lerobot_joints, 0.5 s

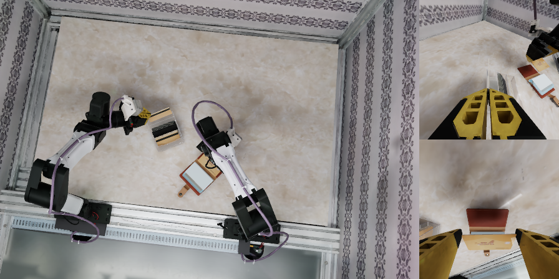R joints 31 97 67 -61 -1 68, 241 -151 73, -3 -1 -100, -60 -80 2, 84. L joints -9 95 47 6 49 21, 355 105 116, 33 -83 -46, -87 -46 20, 1. Camera 55 -150 1451, 18 2 -98, 11 -99 0
{"right_j1.pos": 30.8, "right_j2.pos": 96.6, "right_j3.pos": 66.8, "right_j4.pos": -61.3, "right_j5.pos": -0.8, "right_j6.pos": 68.0, "right_grip.pos": 91, "left_j1.pos": -9.0, "left_j2.pos": 95.5, "left_j3.pos": 47.0, "left_j4.pos": 6.4, "left_j5.pos": 48.8, "left_j6.pos": 20.9, "left_grip.pos": 1}

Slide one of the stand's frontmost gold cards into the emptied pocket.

{"right_j1.pos": 30.8, "right_j2.pos": 96.6, "right_j3.pos": 66.8, "right_j4.pos": -61.3, "right_j5.pos": -0.8, "right_j6.pos": 68.0, "right_grip.pos": 86, "left_j1.pos": -9.6, "left_j2.pos": 97.2, "left_j3.pos": 42.8, "left_j4.pos": 11.7, "left_j5.pos": 48.3, "left_j6.pos": 20.6, "left_grip.pos": 0}
